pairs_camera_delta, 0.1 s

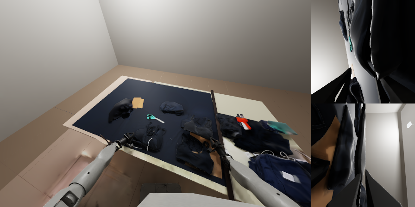R 519 327 816, -25 -65 71, -2 -73 -68, 9. L -233 328 900, 60 -23 76, -25 85 46, 49. Base. Camera 913, 0 -69 -72

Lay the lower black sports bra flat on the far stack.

R: position x=+16 y=-10 z=+15 rotation rx=-0.1 ry=+0.1 rz=+0.7 grip=-9 | L: position x=+1 y=+3 z=+2 rotation rx=-2.1 ry=-1.3 rz=+1.3 grip=+2 | base forward=+0 left=+0 turn_left=+0.0
